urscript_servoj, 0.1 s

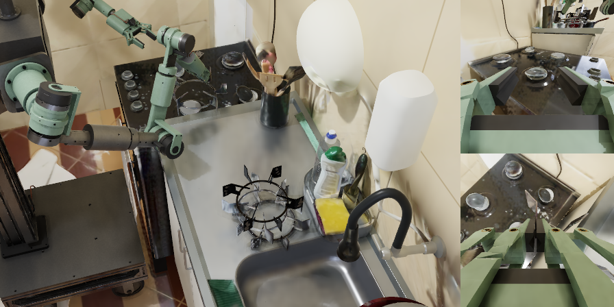R joints 153 -94 -96 -93 22 118 4, 521 -60 84, 42 31 -85, 61 -79 1, 3. L joints 105 41 -54 -94 -15 -32 -20, 401 378 -50, 55 -80 -22, -82 -57 0, 60. Camera 147 -1614 1430, 20 65 -74, 96 -29 0
servoj([2.6620, -1.6485, -1.6781, -1.6268, 0.3866, 2.0550, 0.0618]) # right
rq_move(246) # right
servoj([1.8249, 0.7229, -0.9471, -1.6481, -0.2700, -0.5665, -0.3488]) # left
rq_move(54) # left

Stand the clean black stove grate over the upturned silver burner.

servoj([2.7258, -1.7354, -1.7242, -1.4811, 0.3474, 1.9600, 0.0736]) # right
rq_move(255) # right
servoj([1.8730, 0.6717, -0.9816, -1.7062, -0.2810, -0.5309, -0.3583]) # left
rq_move(50) # left
